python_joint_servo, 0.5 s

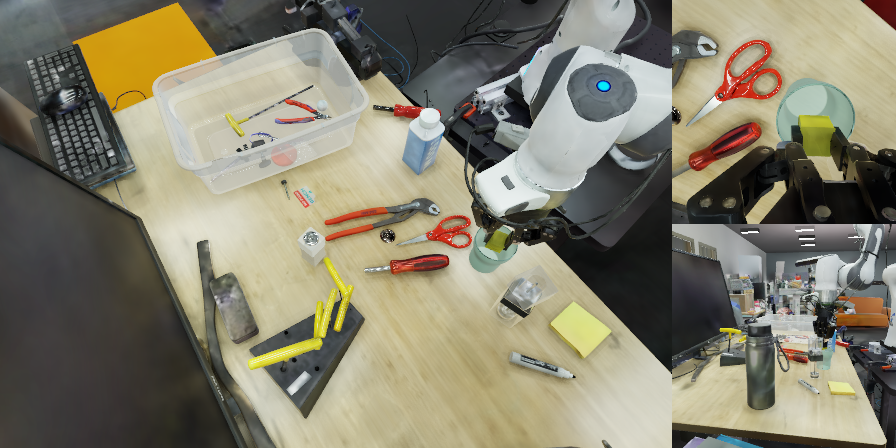R joints 18 4 2 -152 0 160 -5, 403 147 107, 1 0 -100, -40 92 0, 29. Camera 824 214 786, -30 -36 -88, -75 66 -2
arm.servo_j([0.310, 0.074, 0.041, -2.656, 0.006, 2.784, -0.086])
arm.gripper.move(0.029)

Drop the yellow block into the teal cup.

arm.servo_j([0.308, 0.040, 0.049, -2.695, 0.007, 2.801, -0.095])
arm.gripper.move(0.000)
